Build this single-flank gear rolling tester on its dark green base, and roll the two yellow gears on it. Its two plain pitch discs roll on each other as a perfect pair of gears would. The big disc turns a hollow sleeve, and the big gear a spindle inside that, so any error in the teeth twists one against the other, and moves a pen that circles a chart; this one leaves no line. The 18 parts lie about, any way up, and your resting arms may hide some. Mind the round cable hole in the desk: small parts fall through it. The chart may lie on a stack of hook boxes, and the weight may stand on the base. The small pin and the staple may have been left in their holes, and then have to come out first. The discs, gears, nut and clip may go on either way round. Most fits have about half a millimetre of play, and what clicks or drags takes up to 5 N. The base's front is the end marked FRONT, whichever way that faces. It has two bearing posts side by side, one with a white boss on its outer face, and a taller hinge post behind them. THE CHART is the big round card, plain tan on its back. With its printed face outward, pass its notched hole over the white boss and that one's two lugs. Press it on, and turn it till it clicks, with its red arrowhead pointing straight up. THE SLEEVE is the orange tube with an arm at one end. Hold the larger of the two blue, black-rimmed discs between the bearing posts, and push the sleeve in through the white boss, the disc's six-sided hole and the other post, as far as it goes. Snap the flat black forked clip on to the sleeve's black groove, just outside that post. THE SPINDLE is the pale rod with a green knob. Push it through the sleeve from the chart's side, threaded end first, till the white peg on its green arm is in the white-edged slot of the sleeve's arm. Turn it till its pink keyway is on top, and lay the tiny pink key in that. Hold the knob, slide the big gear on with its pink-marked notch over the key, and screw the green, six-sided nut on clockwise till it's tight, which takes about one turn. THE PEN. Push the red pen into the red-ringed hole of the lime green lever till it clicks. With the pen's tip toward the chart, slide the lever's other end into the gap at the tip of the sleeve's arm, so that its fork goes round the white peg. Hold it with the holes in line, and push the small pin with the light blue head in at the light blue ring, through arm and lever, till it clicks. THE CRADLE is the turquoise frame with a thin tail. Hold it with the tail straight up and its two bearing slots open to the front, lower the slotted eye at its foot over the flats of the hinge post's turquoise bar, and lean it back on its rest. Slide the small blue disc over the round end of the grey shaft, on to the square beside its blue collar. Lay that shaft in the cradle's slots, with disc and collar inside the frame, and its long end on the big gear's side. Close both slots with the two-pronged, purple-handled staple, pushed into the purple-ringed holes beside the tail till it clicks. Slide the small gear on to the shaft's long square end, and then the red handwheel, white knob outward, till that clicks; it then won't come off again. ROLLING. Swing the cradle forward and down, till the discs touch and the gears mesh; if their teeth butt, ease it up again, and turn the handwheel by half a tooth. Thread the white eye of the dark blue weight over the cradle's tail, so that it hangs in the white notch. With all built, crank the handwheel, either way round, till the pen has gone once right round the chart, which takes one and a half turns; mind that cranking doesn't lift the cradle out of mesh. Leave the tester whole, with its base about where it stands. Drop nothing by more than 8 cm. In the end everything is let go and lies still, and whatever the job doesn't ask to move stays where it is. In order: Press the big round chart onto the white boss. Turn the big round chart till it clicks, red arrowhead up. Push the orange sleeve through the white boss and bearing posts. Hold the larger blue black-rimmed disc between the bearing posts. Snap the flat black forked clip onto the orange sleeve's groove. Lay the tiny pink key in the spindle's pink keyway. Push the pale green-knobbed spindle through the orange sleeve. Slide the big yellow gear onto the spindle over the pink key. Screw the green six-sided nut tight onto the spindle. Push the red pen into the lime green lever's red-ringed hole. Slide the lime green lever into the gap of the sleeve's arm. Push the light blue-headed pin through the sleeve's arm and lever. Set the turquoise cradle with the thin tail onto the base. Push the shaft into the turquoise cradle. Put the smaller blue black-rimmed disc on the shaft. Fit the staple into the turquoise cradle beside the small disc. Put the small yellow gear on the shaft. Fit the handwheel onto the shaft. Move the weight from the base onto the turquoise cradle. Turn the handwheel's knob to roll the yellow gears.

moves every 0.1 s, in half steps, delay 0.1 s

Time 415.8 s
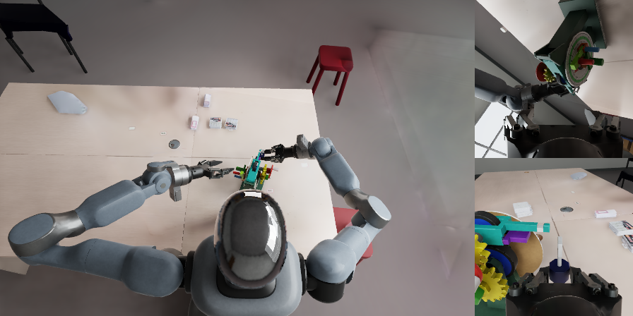C559 R528789422415550517521502598030e616738323 L493746383579542544440545566080e367692292

R492482501
hold
hold
hold
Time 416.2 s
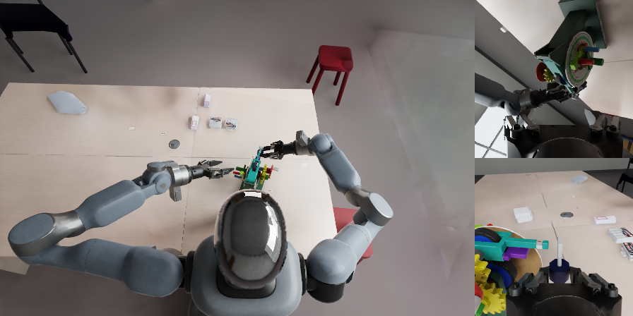C559 R527786422415550517520501598030e617735324 L493746383579542544440545566080e367692292

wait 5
R499498494
R495496487500502502490
R495496489
R495498489500502502490
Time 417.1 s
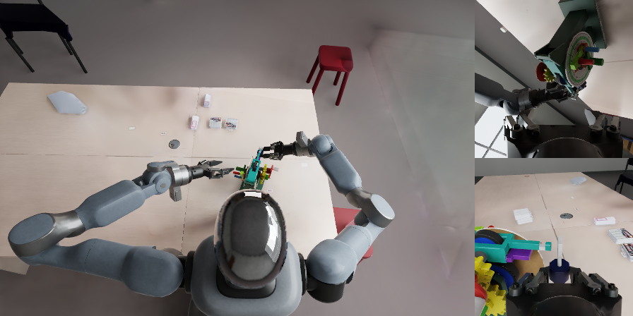C559 R526785421415549517521501598030e618735323 L493746383579542544440545566080e367692292

R497498490
R497498490
R495498491
R497498494
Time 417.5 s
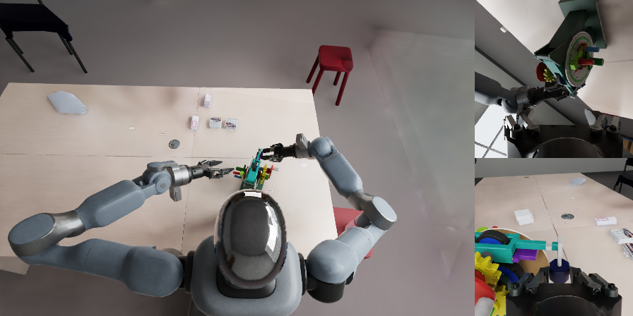C559 R526785419415549518522502598030e619736321 L493746383579542544440545566080e367692292

R497498494
R498500496
hold
hold
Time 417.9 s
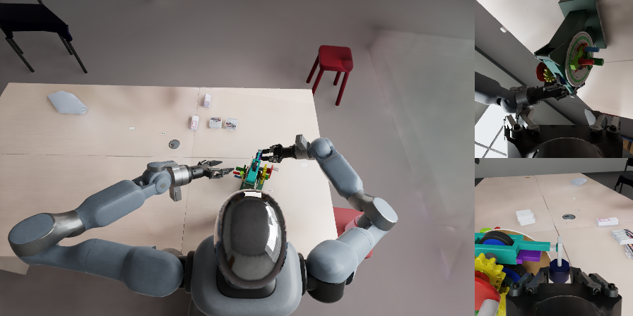C559 R525785418415549518522502598030e620736320 L493746383579542544440545566080e367692292

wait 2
R498498496
R497498492
R497500490
R495500489502502500490
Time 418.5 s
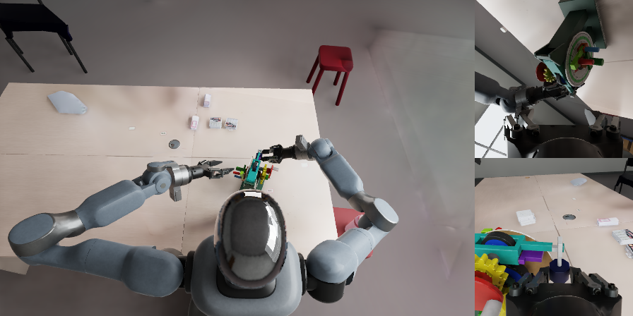C559 R525785417415549518522501598030e620736319 L493746383579542544440545566080e367692292

R497500494
R497500494
hold
hold
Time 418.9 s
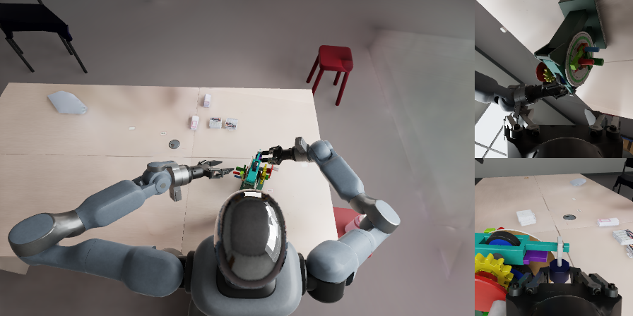C559 R524785416415548519523501597030e621736318 L493746383579542544440545566080e367692292

hold
R502502500
R502506500
R500508500
R500508500
R500506500
R500504500
R500504500
